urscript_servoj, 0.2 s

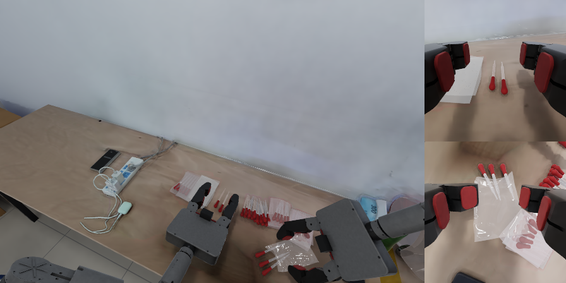R joints 120 -46 52 102 -109 78 -62, 392 -252 61, 11 47 -87, 98 8 17, 53. L joints 50 90 29 -70 40 69 -114, 632 -30 81, 88 -37 -30, -42 -89 -15, 106. Torso joints 592. Base. Camera 133 0 804, 75 0 -66, 0 -100 -1
servoj([2.1009, -0.8092, 0.9073, 1.7859, -1.8953, 1.3539, -1.0804]) # right
rq_move(128) # right
servoj([0.8714, 1.5705, 0.4982, -1.2230, 0.6910, 1.2083, -1.9836]) # left
rq_move(0) # left
set_torso([0.592])
set_base([0.000, 0.000, 0.0000])

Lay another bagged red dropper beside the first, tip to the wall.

servoj([2.0089, -0.7662, 0.9971, 1.6468, -1.7346, 1.2916, -1.2989]) # right
rq_move(153) # right
set_base([0.000, 0.000, -0.0015])
